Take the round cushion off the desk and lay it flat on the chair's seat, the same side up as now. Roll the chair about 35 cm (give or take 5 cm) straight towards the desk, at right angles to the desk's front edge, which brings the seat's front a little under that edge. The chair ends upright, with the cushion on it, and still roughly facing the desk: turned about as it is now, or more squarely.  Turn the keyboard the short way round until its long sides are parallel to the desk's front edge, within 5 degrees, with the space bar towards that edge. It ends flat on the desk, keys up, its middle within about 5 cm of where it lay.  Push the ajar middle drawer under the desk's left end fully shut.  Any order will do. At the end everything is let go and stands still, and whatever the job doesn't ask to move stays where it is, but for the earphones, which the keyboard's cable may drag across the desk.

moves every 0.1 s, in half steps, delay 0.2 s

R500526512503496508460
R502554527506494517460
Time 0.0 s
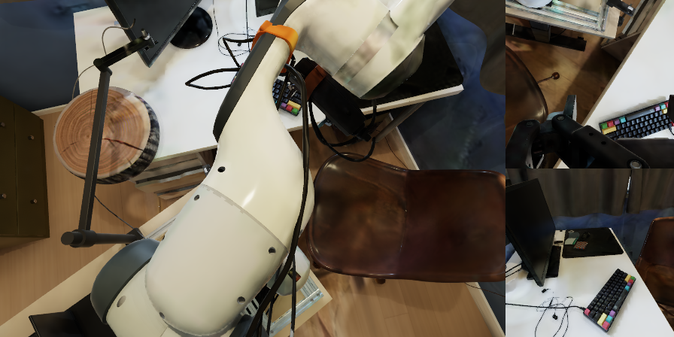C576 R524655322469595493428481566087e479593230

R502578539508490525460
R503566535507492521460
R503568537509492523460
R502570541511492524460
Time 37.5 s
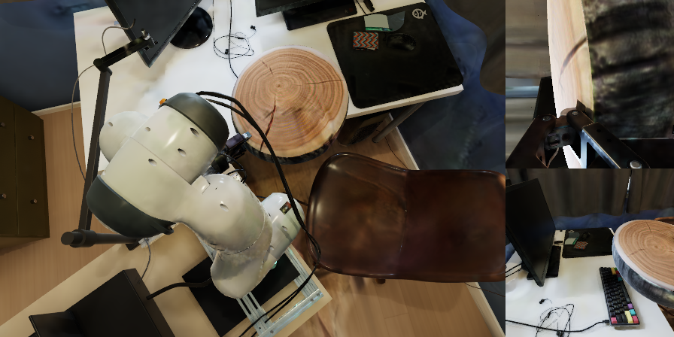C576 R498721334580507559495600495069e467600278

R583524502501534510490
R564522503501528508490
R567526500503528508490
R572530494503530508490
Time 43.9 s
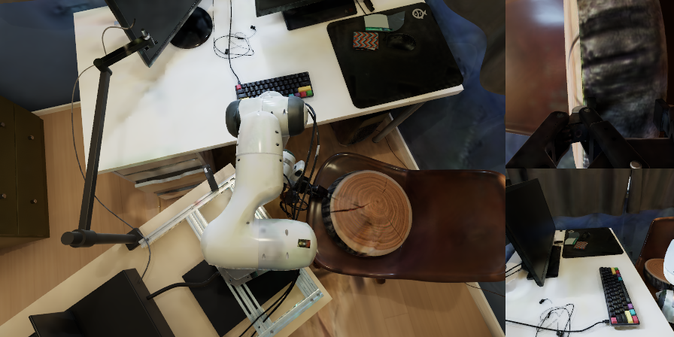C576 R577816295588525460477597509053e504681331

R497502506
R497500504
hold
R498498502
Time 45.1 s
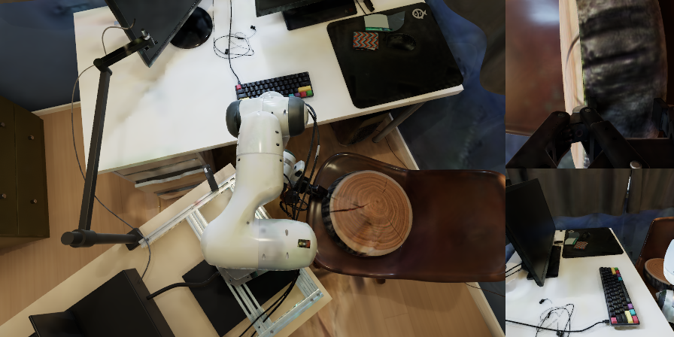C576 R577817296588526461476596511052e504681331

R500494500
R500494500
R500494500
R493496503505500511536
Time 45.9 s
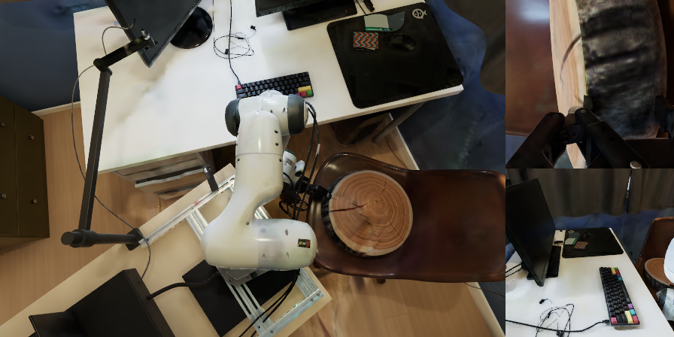C576 R575819297587534463469594514063e505678331

R452482513514504540510
R443480516514504540500
R438480521516504541500
R458436514510504528500
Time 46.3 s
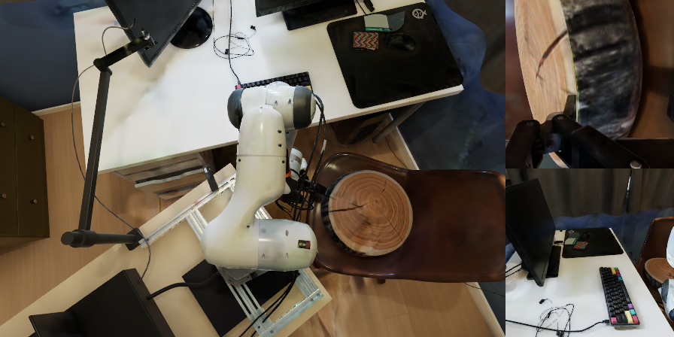C576 R569819300577554467450584522087e507667331

R479392507504506517500
R513360494495512509500
R535346485489516508500
R563348471484522512500
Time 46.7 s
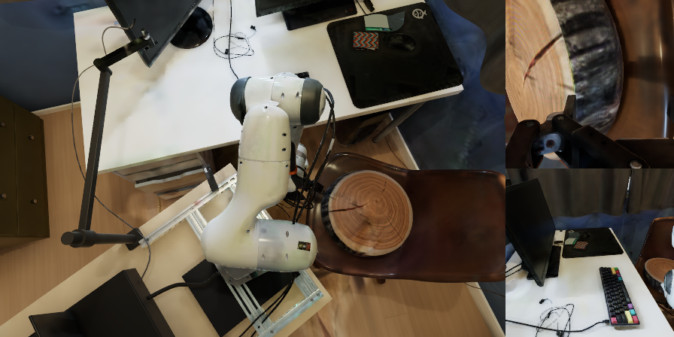C576 R562811302568566469440575528087e511653329

R581358459482526514500
R599374448480530515500
R607386443479532517500e595398405
R603408446481530518500e585424415
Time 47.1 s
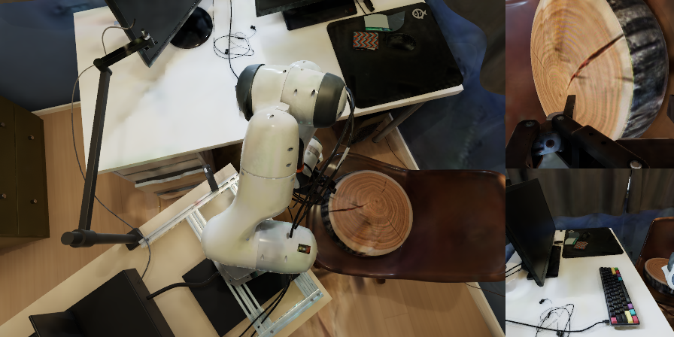C576 R570791299562567459440574530087e517633321

R596422449482526516500
R589432454482522514500
R563452469484514510500
R565456473484512510500
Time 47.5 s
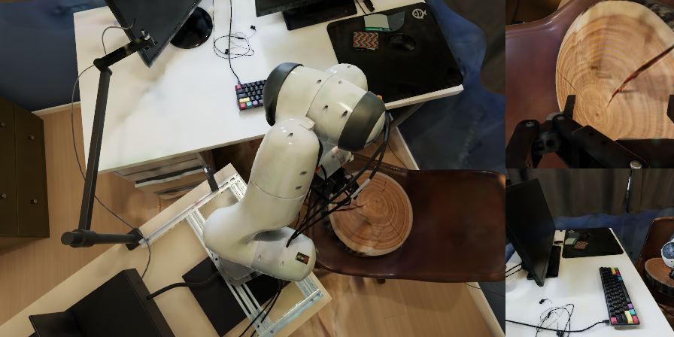C576 R584779292549569446440571536087e528621310

R571456470484514510500
R584450466482518512500
R573460472486514510500
R575458468488514512500
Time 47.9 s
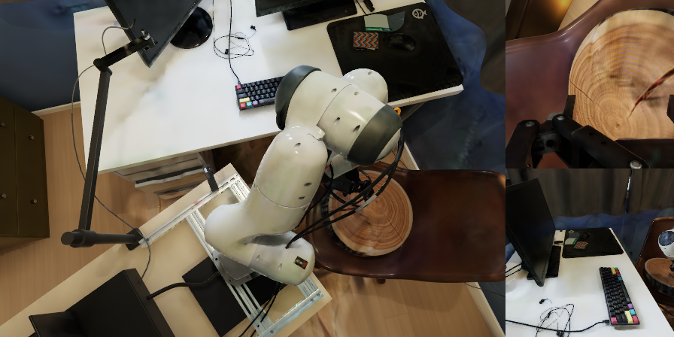C576 R592773287541568440439570537087e533618304

R576454465490514515500
R583448459489516519500
R567456469490512515500
R569456468493512517500
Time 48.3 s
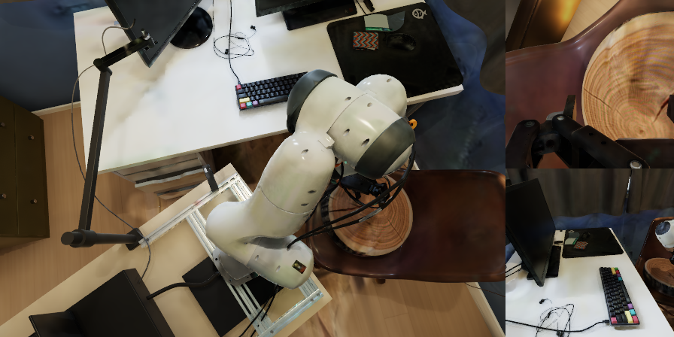C576 R602768283533568435439568540087e537616299

R568454465495512520500
R576450461497514524500
R561458468495512520500
R563456467501510522500
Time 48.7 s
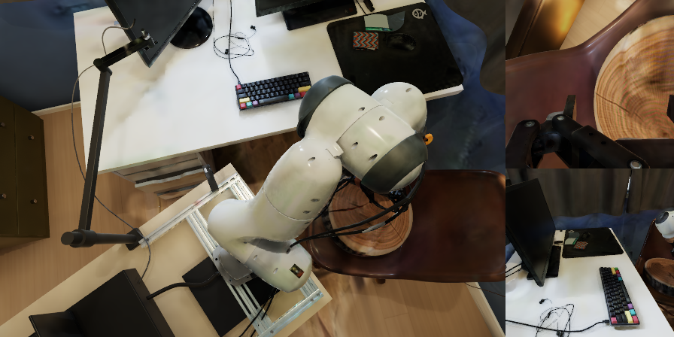C576 R611762279525570433437564544087e541615294

R563456467504508525500
R568450465506510527500
R555458472505508523500
R557458472509506523500
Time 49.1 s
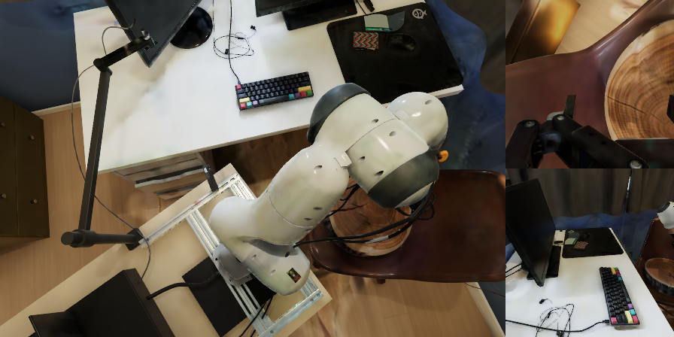C576 R621757274515574434434557549087e545613289

R557458472511504524500
R565454467514504526500
R552464473511502522500
R555462472513502520500
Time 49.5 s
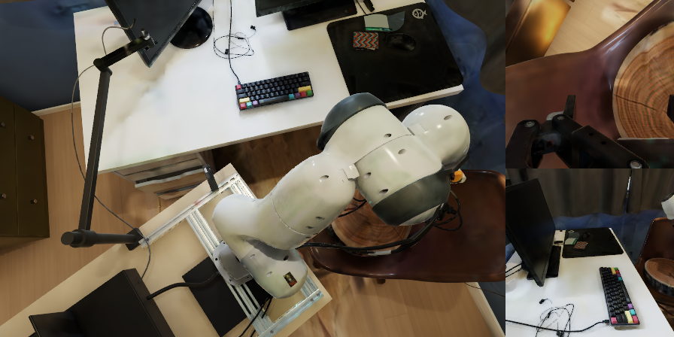C576 R630751269508579439432549554087e548612283

R557462472515500520500
R565458469517500523500
R552466475513500520500
R556466474516498518500
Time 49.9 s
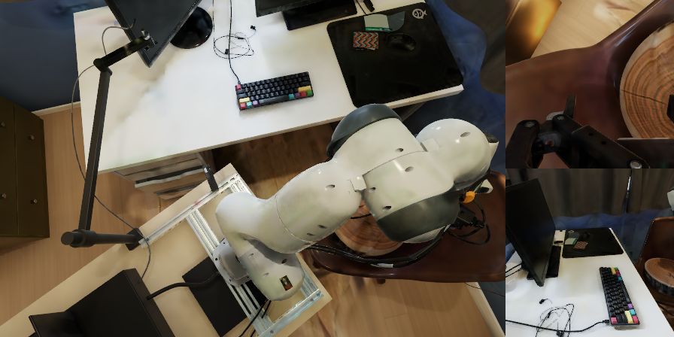C576 R639745264502583445430541558087e551612278

R558468474518496519500
R567466471521496519500
R554476477518496517500
R558478474518494515500
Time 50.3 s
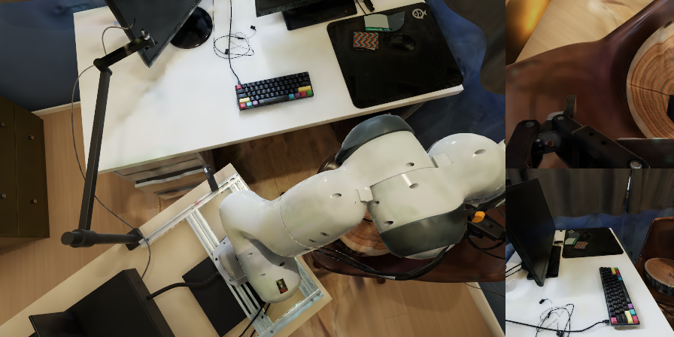C576 R648739259499588452427532561087e553612272

R563482473520492515500
R573480470524492516500
R560488476520494515500
R565490473520492513500
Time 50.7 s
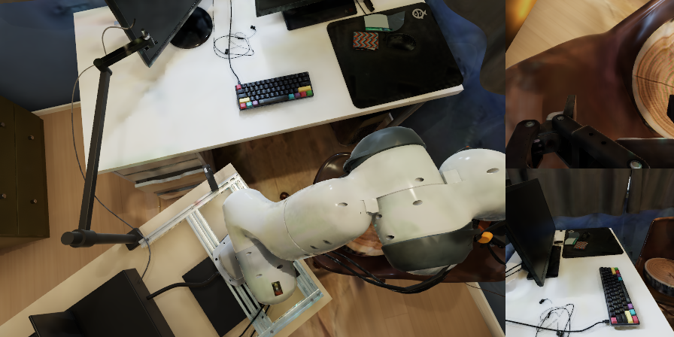C576 R656733254498592460425525562087e555612267

R568492474523488511500
R579490471527486510500
R562496477523490511500
R567502471523488509500
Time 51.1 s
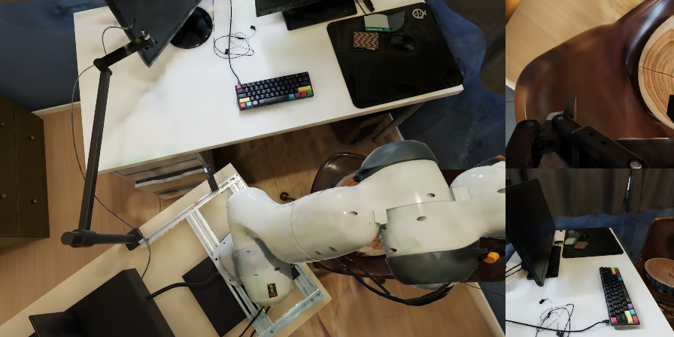C576 R665728249497595469423518561087e559614263

R573506472525486506500
R579508471528484504500
R566510475523488505500
R560514476521488505500
